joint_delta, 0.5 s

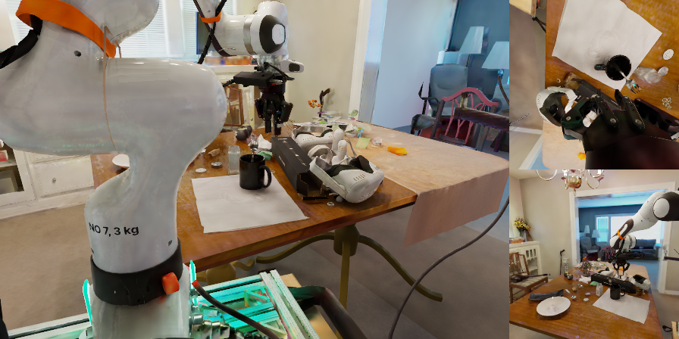R joints -7 18 -34 -113 11 131 19, 472 -389 189, 0 -3 -100, 92 40 -1, 37. Camera -403 -35 416, 89 -30 -35, -32 -95 1

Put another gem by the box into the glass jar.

R475451469406478576459495
